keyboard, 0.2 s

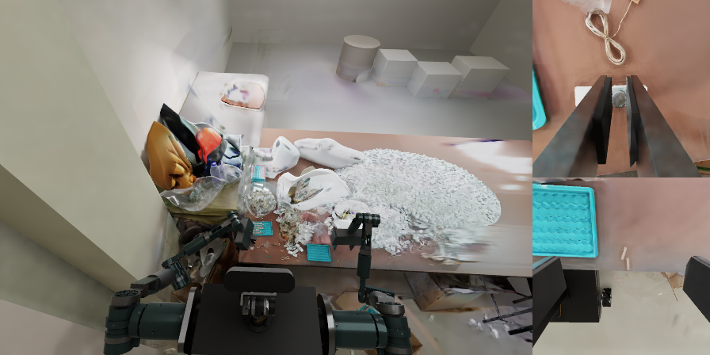R 430 1155 529, 2 100 -2, 100 -2 0, 80. L -46 1246 586, 34 94 -6, -19 0 -98, 9. Camera 1278, 2 75 66, 100 -3 0

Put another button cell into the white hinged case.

L> f1 q1 x5
